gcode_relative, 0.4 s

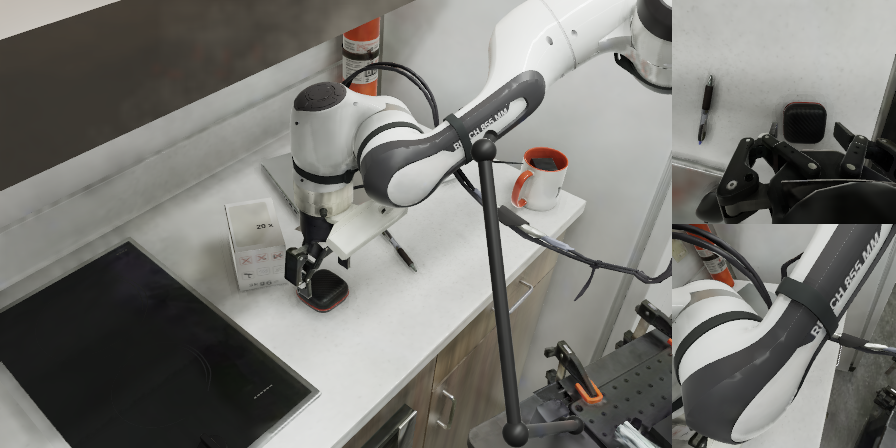R 500 364 42, -1 -1 -100, -28 96 0, 83. Camera -166 723 812, 66 -38 -65, -50 -87 0

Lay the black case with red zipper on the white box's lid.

G91 G1 X0.1 Y0.1 Z-12.8
